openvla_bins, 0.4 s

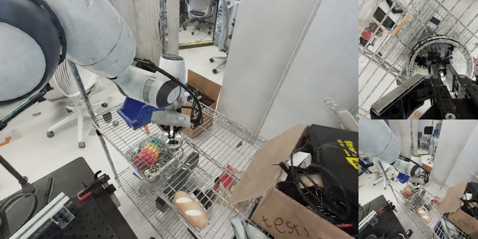R -33 66 778, -3 75 67, -100 -8 4, 17. Camera 636, 3 -74 -67

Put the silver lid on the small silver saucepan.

128 134 133 128 128 128 0
